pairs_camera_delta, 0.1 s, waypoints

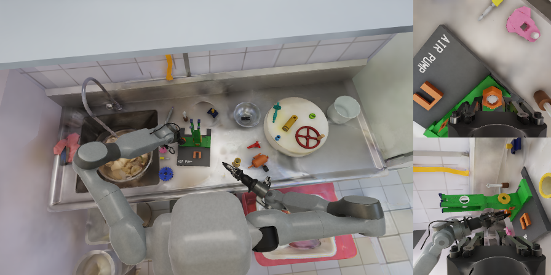R 92 140 1112, -76 -52 38, 15 43 89, 24. L -149 19 1313, 20 16 97, -68 -69 25, 34. Camera 1285, -2 -34 -94

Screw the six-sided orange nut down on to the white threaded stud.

R: position x=+0 y=-1 z=+1 rotation rx=+0.2 ry=-0.3 rz=-0.8 grip=-1 | L: position x=+0 y=+0 z=+0 rotation rx=-0.4 ry=+3.2 rz=+8.9 grip=-34
